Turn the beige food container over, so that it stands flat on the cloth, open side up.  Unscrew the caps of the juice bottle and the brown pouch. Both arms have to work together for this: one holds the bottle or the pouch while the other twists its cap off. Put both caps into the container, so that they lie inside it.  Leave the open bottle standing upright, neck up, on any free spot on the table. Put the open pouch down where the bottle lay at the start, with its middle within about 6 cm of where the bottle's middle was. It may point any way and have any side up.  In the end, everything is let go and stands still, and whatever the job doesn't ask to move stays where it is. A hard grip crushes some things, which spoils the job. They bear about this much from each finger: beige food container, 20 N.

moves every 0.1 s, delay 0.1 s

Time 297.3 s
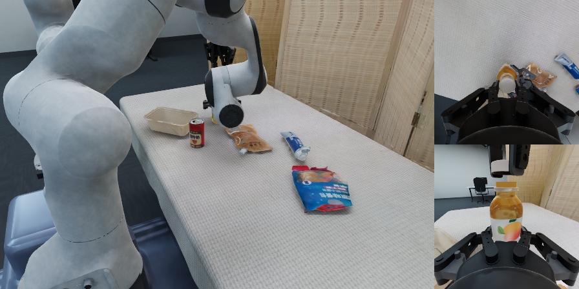C530 R502613527491526596600500510059e488503403 L501583524499600500572500431038e409467472

hold
R501502500500500500525 L501492501
R501502500500500500525 L501484500
R501502500500500500525 L495482492501497500490
R501497502501500501520 L487482484500494501490
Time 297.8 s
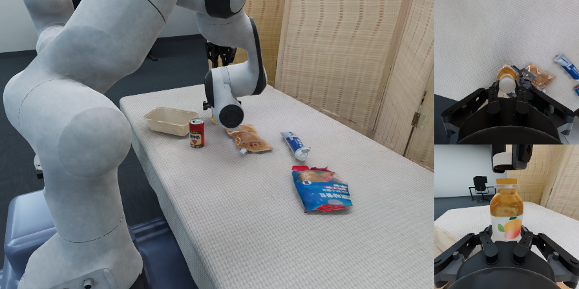C530 R501616525490528595599500510074e489504403 L502582525500600500573500431038e408467471

R502490505503500500511 L477494475500490502490
R502485507503500500500 L469506469500488503490
R502485507503500500500 L464516467500487503490
R501485497 L460523468500487503490
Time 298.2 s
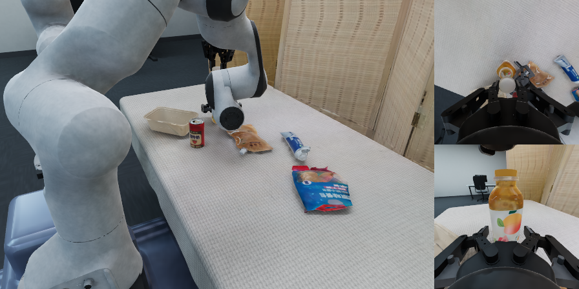C530 R502616526491528596600500510085e489504403 L497582518496600500580503440038e404466469

R500487486 L459526472500486502490
R499488476 L459527475501486500490
R498491476 L468519482501489499490
R498491471 L467519485502489499490
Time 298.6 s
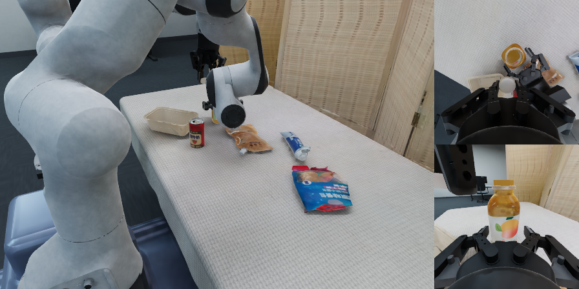C530 R503613525491527596600499510085e489503402 L488589512492600499586506450038e401466467

R497490469 L465520487502489499490
R497489466 L461524487502487499490
R497490471 L468519489501490499490
R497489470 L466520491501490499490
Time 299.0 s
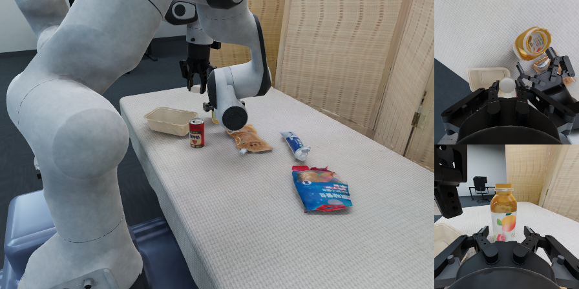C530 R504612518491527596600499510085e489499398 L479596508490599499591509460038e398465466

R498488469501500500500 L465521494502489499490
R498488467 L461524495502487499490
R502488465503499496470 L460529497502487499490
R506489464504499493470 L461533498501488499490
